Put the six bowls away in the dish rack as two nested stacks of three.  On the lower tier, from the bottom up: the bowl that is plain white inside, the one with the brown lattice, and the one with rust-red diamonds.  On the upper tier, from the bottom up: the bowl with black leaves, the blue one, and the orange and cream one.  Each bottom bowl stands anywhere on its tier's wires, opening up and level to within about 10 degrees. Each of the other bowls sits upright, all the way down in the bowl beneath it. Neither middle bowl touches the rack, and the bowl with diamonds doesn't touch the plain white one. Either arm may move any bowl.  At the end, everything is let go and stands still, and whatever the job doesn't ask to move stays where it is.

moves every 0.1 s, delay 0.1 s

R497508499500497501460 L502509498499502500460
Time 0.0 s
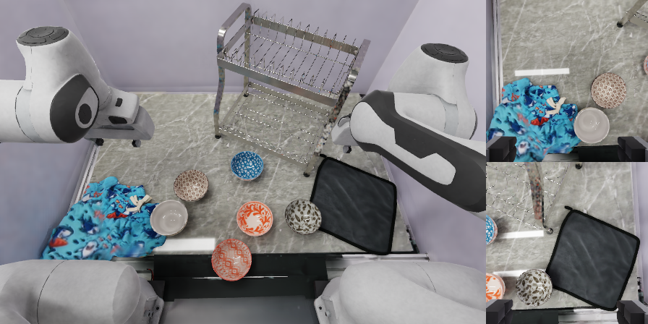C560 R580642344498600500600502496079e578555229 L426638346500600502600500497078e425556228

R494517498500493501460 L503517496499503499460
R490529497500484503472 L506535493495510499472
R486540495499477505493 L509551490492516498494
R481553494497469507507 L512568487489521497508
R478562493496465509500 L514579485486523496500
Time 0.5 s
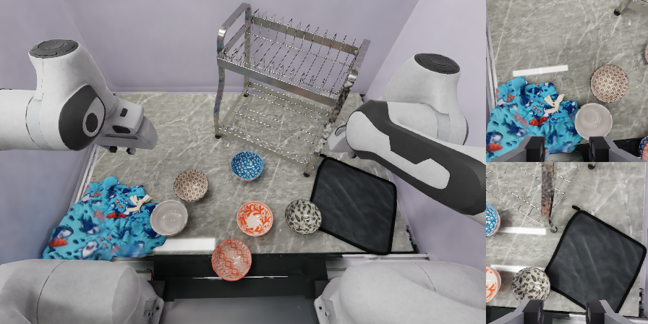C560 R578648344497600501599503511031e579555232 L428645343500600498599500487033e424554232

R475572492495462510500 L514586484484523497500
R473579490493461511500 L513589483483522498500
R473584488492464511500 L511586484483519498500
R474587487491468510500 L509583484483517499500
R480580487491475507500 L506572485485513499500
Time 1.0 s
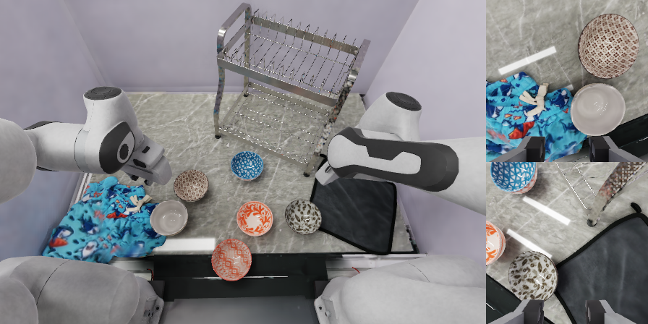C560 R569672340485599493582517555031e584550250 L432674337499598480592493461033e423549254

R485573487491481505500 L504563487487510500500
R490559489493487502500 L503550491491507500500
R492547493495491501500 L502540494494505500500
R495530498497495500500 L501525498497503500500
R498517501498497500500 L501514500498502499500
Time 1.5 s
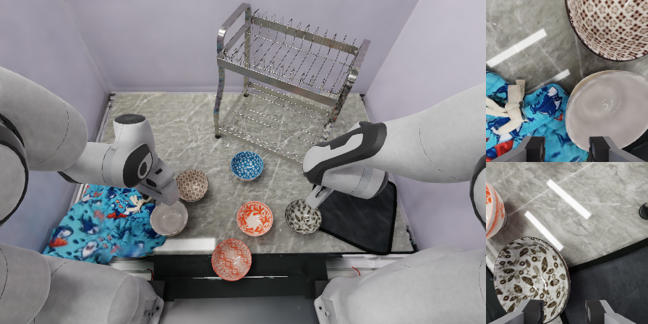C560 R563694334481596481568527568031e578550276 L433694331496595468588488454033e427550278

R499509503 L501507502
R499504503 L501503503
R499503502 L501503502
R499504500 L501503501
R499504500 L501503500
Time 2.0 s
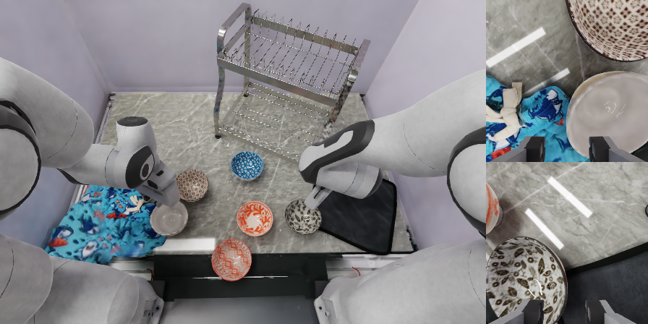C560 R563696335481596480567527569031e575551281 L433696331496594467587487453033e427551282

R499504500 L501503500
R500504500 L501503500
R500503501 L501502501
hold
hold
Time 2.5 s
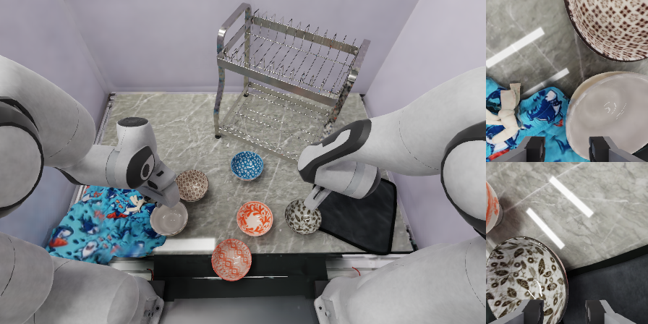C560 R563698335481596480567528569031e575551282 L434697331497594467587486452033e427551283

hold
hold
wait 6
R498509497 L500509496
R496519495 L500520492
R496527493 L500527489
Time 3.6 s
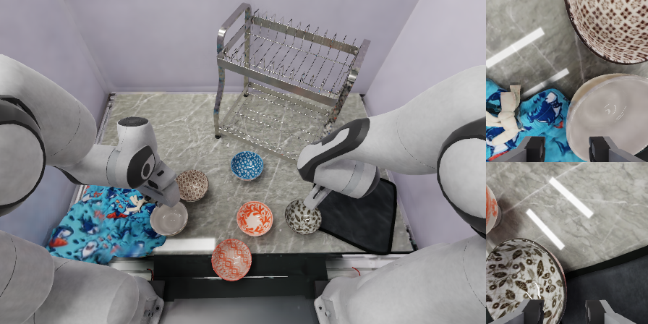C560 R563698335480596481567528569031e574552284 L434697332497594467587486453033e428551284

R496532492 L499531486
R497527493498499498500 L499525488
R497519497 L500517491
R497511501 L501508494
R497505503 L501503497
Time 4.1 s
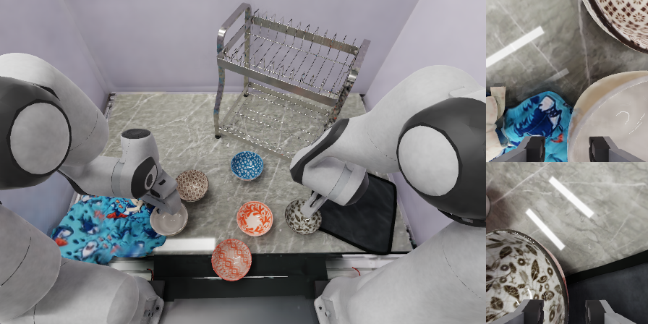C560 R562706332480596480567528569031e568555291 L433706329497594467587486453033e429554292

R497502503 L502500498
R497501502 L502500498
R497501501 L501500498
R498502501 L501500498
L501500498
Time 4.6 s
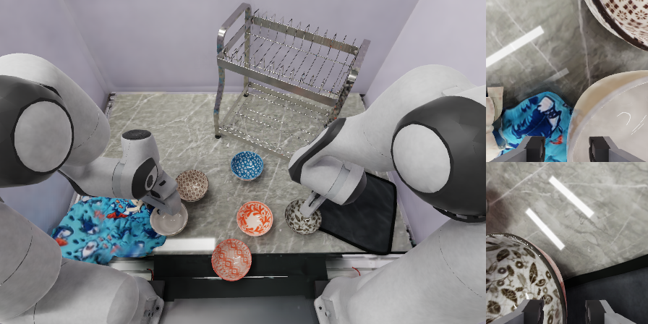C560 R561706333480596480567528569031e567555293 L433706328497594467587486453033e429554293

R501502501 L501500498
R502501501500500499468 L501500498500501500466
R502501501500500499468 L500500498500501500466
R502500500500500500484 L500500499500500500484
R501500500500500500495
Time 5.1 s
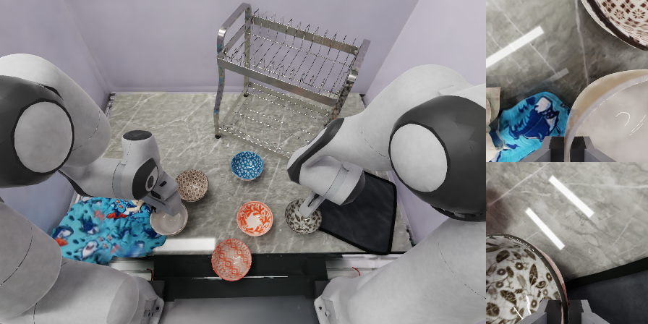C560 R561707333481596480566528569004e567555293 L434706328497594467587486452004e429554293

R501500500500500500495
R501500500500500500495
R501490500 L499489500
R501480500 L499479500
R501460501500501500495 L499460499500498500496
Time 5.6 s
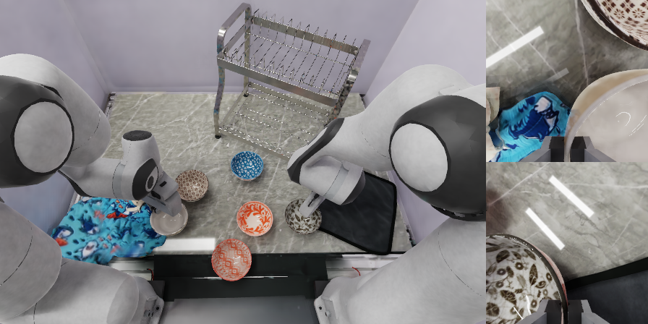C560 R561707333481596480566528570004e568555292 L434706328497594467587486452004e429554292

R499442501500504501496 L499442499500496500496
R495432501500509504496 L501440501501492499496
R492428499501513506496 L501444502502488499496
R491431496501515505496 L501454502501486500496
R494447491500512504496 L500468499500488500496
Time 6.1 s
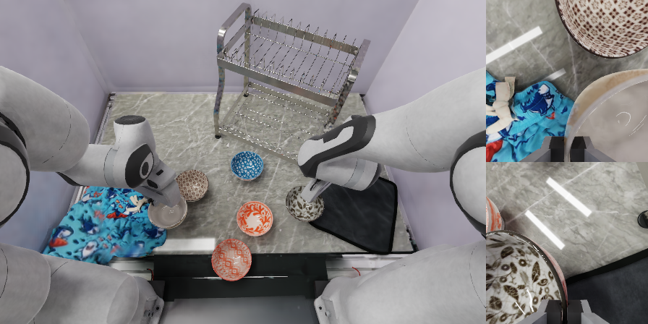C560 R561691339480596480571528565004e577550278 L435692329500594466589484457004e427550277

R493452492500513503496 L503478503500487500496
R492454495499514502496 L507485508499485500496
R490451498499516501496 L510487513499484500496
R491457498499512500496 L509488513498487501496
R490454502500513500496 L513488517498486501496
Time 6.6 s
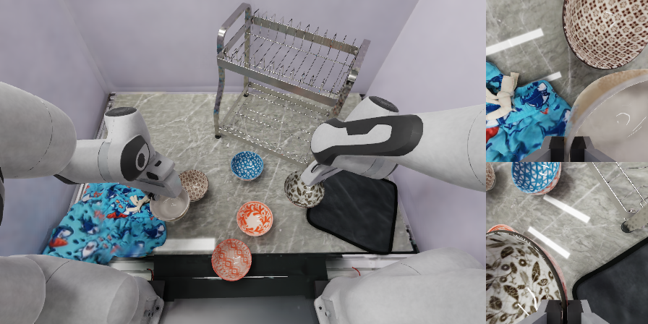C560 R558676341474595484580531551004e583549261 L437687331506594468594483470004e426548270

R490452504500514500496 L517490520498484501496
R489448506500516499496 L521492523497482500496
R492456503500512499496 L518494520497486500496
R491454503500513499496 L519496520496485501496
R491453503499514499496 L521497521496484501496
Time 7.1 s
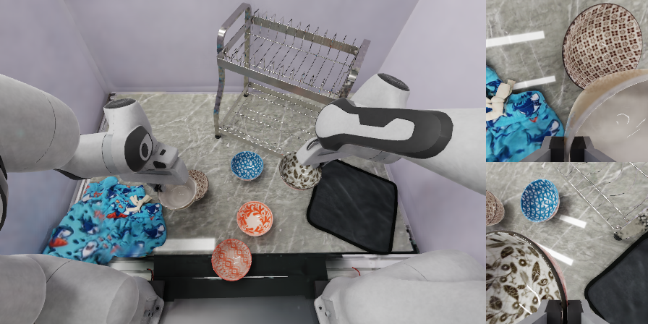C560 R555661346471595489588531536004e585550252 L442684337513595470598482487004e426549271

R490449505499516499496 L524496523496482501496
R492457502500513499496 L520497521497486501496
R491455502500513499496 L521497521497485501496
R491454502499514499496 L522497521497484501496
R489450504499516500496 L524497523498482501496
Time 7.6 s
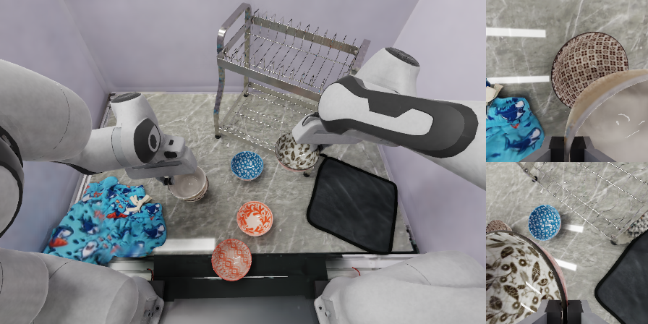C560 R551648351469595494593531521004e585550246 L448684342518594472598482504004e428549276

R491456502500514500496 L521497521498486501496
R490455502500514500496 L522498521499485501496
R489454502499515500496 L523498522499484501496
R488450504499517500496 L525498523499482501496
R490457502499514500496 L522498520498485501496
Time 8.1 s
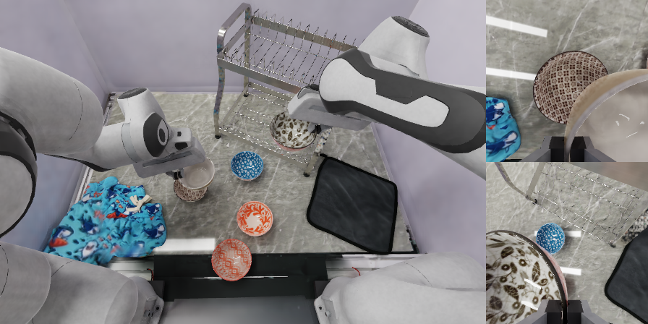C560 R547634356469595499595531504004e584551243 L455683347523594475596482522004e429550279

R491456505500514500496 L523498521498485501496
R491456507499516500496 L525498522499484501496
R490453511499518501496 L527498523499482500496
R492461508499514500496 L523498520499485500496
R493463514499514500496 L525498520499485500496
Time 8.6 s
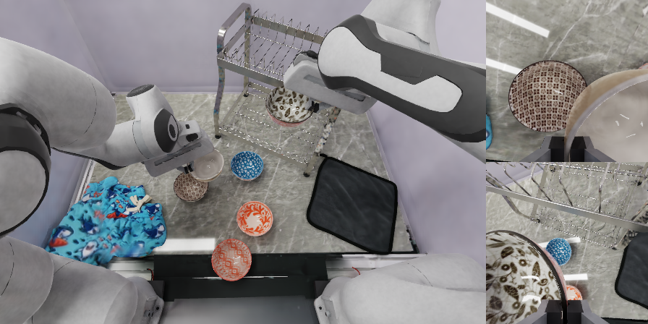C560 R543620362470595506594531486004e583551243 L463683352528594479590482540004e431551282

R494465520498516500496 L526498521499483501496
R494463527498518500496 L530498523499481501496
R495471522498514500496 L525498519499486500496
R497475527498514499496 L526498520499485500496
R499478532497516499496 L527498521499484500496
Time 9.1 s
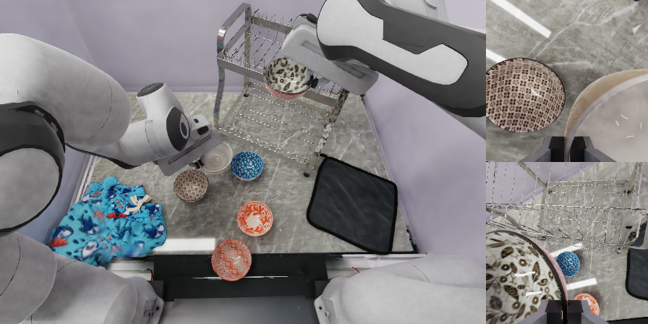C560 R540609370470595512590533470004e580550247 L471683357530594484582483555004e433552285

R500476537497518499496 L531497523499481500496
R503479543498519498496 L534497524499480500496
R505483547499520498496 L536498525499480500496
R506486548499520498496 L536498525499480499496
R507491549499520498496 L537498525499479499496
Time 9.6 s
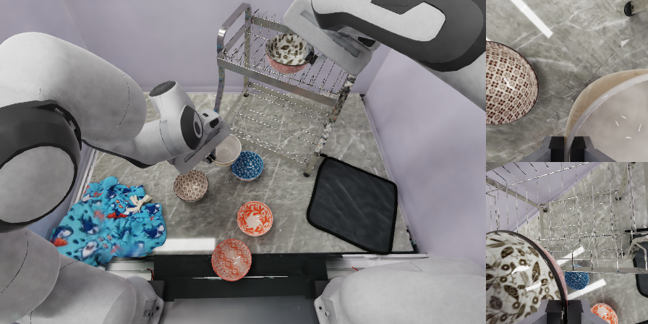C560 R541604385472595516581533451004e577549258 L480682362533594491568483571004e436553288

R507493549499520498496 L538498525499479499496
R506494546500518498496 L536498525499480499496
R506500544500515498496 L540498527499478499496
R506506542501512498496 L544498529499475499496
R505504531501509498496 L537498525499480499496
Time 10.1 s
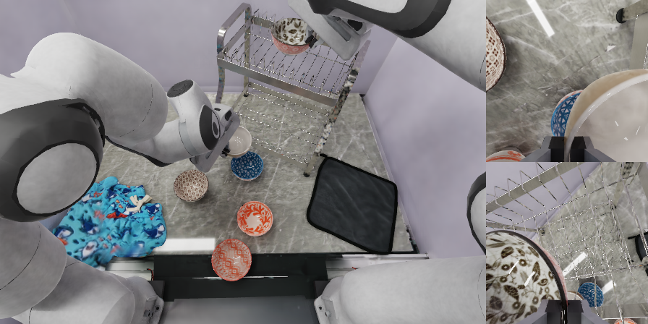C560 R544606402476595520569532435004e575549273 L491682368534594500548483586004e440555292

R504509524501506498496 L540500526501480498496
R503513518501504498496 L541500528502478498496
R502507511501503497496 L533500524502482498496
R501508507501503497496 L537500526502481497496
R501508504501502498496 L540500529503479497496
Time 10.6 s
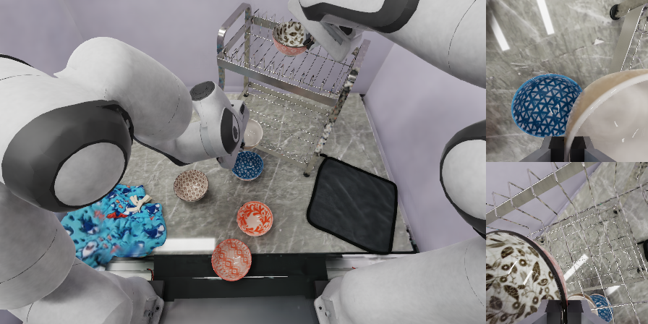C560 R545615411477595521566531431004e575551283 L504682375534593510525481595004e446559297

R501504502502502498496 L534499527502482497496
R501503500502502498496 L538500529502485498496
R501502497502502498496 L537500531501489499496
R501501495 L534499531501491499496
R500498494 L529505529500494500496
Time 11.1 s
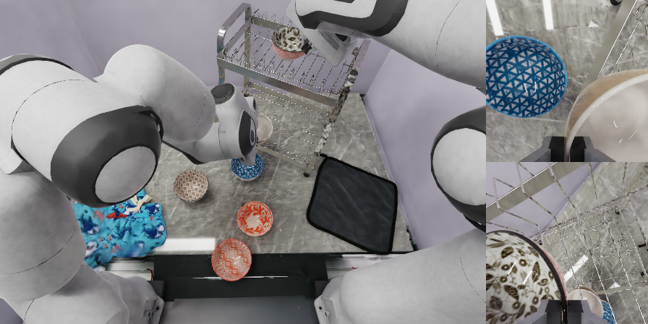C560 R546621414477595521565531431004e574552286 L516683381534592518506479598004e453563300

R500494493 L524509525500496501496
R500492493 L519512522
R500491493 L516510519499498501496
R500491493 L513509516498499501496
R500491493 L510507513
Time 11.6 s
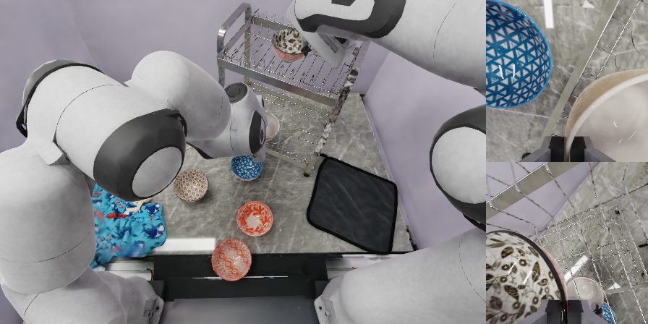C560 R546622414477595521565531431004e574552286 L522687386534592519502479598004e459568304

R500491493 L508506511497499502496
R500492492 L507505510497499502496
R500493493 L507505510497499502496
R500496494 L507505510497499502496
R500499496 L507503509
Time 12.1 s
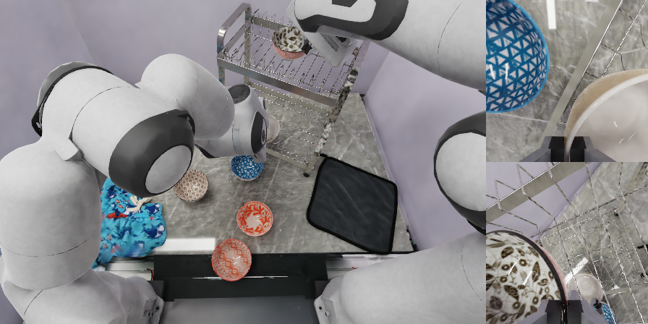C560 R546619413479595523565531431004e574552285 L523691387533593517502482598004e460571307

L507500509
R499502501 L506498508
R499502502 L506496508
R499501503 L506495508
R500501503 L505495508
